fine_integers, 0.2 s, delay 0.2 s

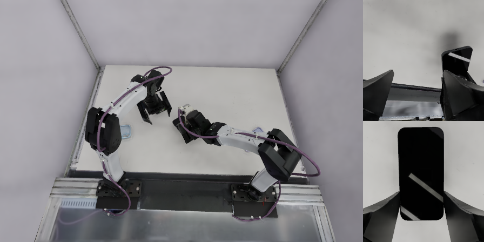R 269 -10 75, 55 41 -73, 60 -80 0, 72. L 320 139 121, 13 -8 -99, 43 -89 13, 89. Camera -168 14 949, 49 2 -87, 3 -100 0
26880,-1015,7489,-25763,-8680,-10282,7150,32017,13928,12140,29543,6850,1726,8897

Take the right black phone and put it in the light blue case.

26886,2844,9148,-24957,-9459,-10523,5500,32145,12117,11407,29003,10271,1154,9000
